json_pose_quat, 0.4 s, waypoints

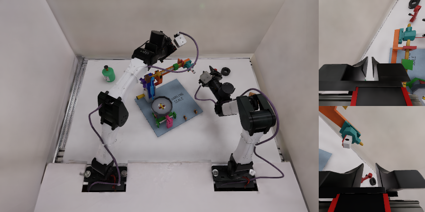R 499 -212 176, 90 42 14, 19 -65 73, 38. L 545 11 267, 73 -47 -49, -68 -54 -50, 15. Camera -169 41 950, 50 1 -87, -1 -100 -1
{"right": {"position": [0.499, -0.212, 0.176], "rotation": [0.147, 0.526, 0.389, 0.742], "gripper": 0.038}, "left": {"position": [0.545, 0.011, 0.267], "rotation": [0.010, -0.717, 0.480, -0.506], "gripper": 0.015}}

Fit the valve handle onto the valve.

{"right": {"position": [0.494, -0.241, 0.134], "rotation": [0.082, 0.665, 0.132, 0.730], "gripper": 0.037}}
